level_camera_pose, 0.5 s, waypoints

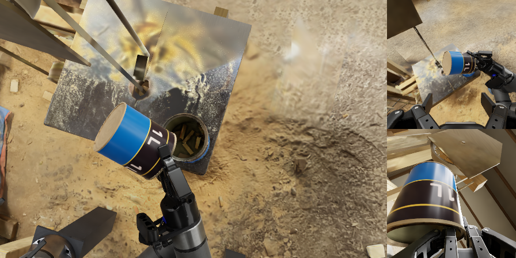R -125 709 -44, -20 -36 91, 52 -82 -21, 15. L -313 539 -145, 35 82 46, 67 12 -74, 87. Camera 1620, -9 100 0, 100 9 0
R469677239480464591552418479015 L422635214535582546567512426087

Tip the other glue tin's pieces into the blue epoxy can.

R460679242460487591533406501000 L422635214536582545567512426088
